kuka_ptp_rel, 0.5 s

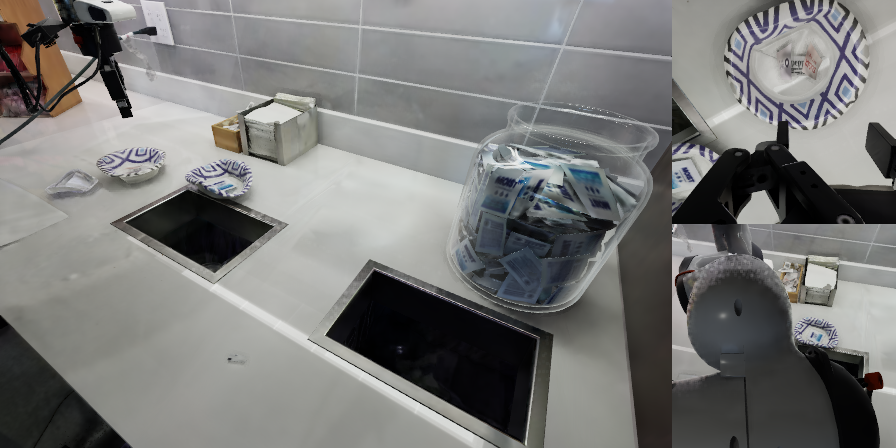R joints 0 15 25 -109 -11 125 55, 574 234 145, 3 -2 -100, 44 90 -1, 60. Camera 233 -568 395, 66 45 -60, 57 -82 2

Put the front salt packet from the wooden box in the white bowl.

PTP_REL {A1 0.16, A2 0.19, A3 -0.14, A4 0.25, A5 0.15, A6 -0.13, A7 -0.02}
GRIP(59.6)
